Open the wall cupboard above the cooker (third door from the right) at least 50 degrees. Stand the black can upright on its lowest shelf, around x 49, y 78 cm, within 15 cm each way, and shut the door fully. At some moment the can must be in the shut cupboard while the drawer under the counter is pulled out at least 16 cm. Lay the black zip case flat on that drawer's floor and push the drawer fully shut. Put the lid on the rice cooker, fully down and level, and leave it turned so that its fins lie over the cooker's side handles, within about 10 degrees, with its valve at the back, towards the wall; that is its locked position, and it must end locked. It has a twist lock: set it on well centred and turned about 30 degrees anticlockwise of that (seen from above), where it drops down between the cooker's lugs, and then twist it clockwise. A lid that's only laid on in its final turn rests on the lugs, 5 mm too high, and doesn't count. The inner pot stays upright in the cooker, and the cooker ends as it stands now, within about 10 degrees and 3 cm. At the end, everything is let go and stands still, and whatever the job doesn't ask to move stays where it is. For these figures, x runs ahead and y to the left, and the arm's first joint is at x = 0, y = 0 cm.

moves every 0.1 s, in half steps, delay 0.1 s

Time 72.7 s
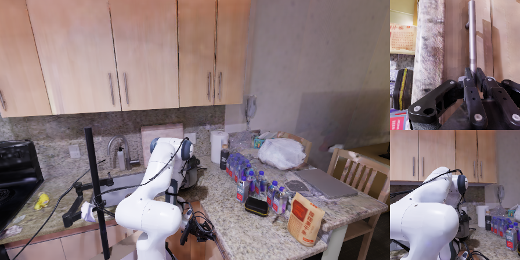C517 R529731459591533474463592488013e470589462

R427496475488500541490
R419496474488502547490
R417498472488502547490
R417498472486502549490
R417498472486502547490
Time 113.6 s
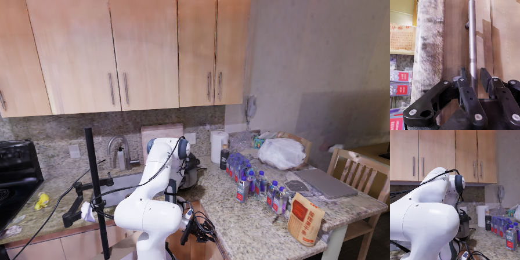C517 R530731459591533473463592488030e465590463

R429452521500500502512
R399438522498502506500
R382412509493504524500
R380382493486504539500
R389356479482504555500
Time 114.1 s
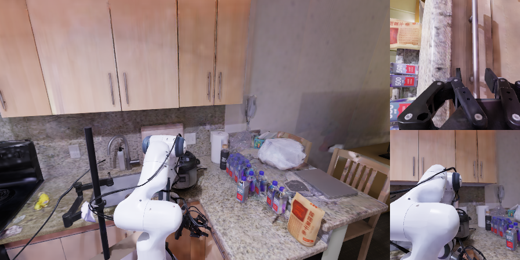C517 R520724465591533475463592487042e461584459

R397342469481504565500
R408354462483504569500
R420368459487502565500
R434400463490500554500
R442430466494498544500
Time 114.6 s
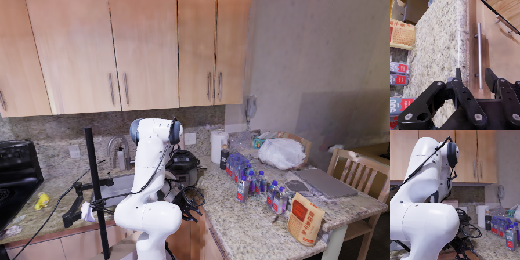C517 R506699465577554466438576479042e458558432

R455464472497496532500
R463490476499496522500
R471506479501498518500
R473514483501500516500
R473514487501500514500
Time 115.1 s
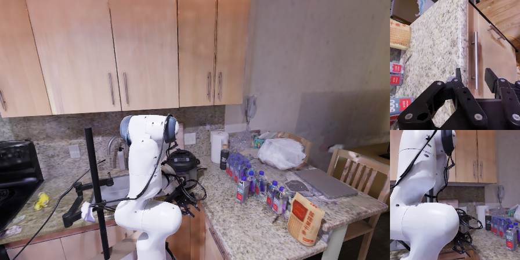C517 R503691462572560465431568476042e456551417

R475512489503500514500
R480508493502498510500
R488502495502498508500
R494498496
R498498498
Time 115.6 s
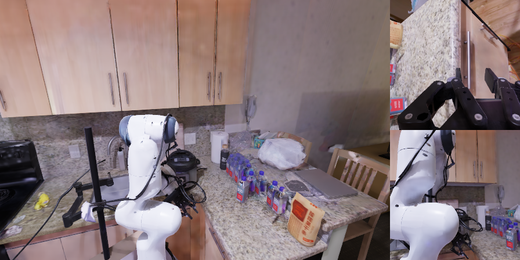C517 R500693461568565466427564477042e456551415

hold
hold
hold
hold
hold
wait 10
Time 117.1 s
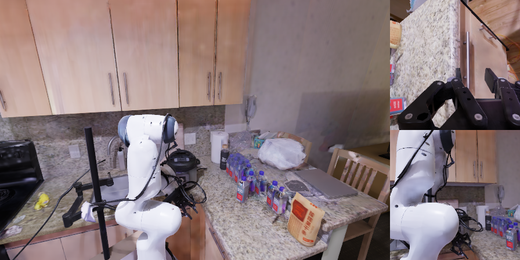C517 R500693460568565466427564476042e455550414

R500500504
R500498504
hold
hold
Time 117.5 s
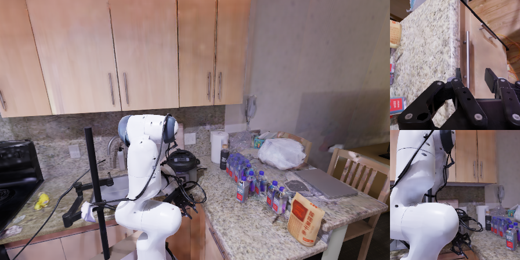C517 R500693461568566466427564476042e456550414

done
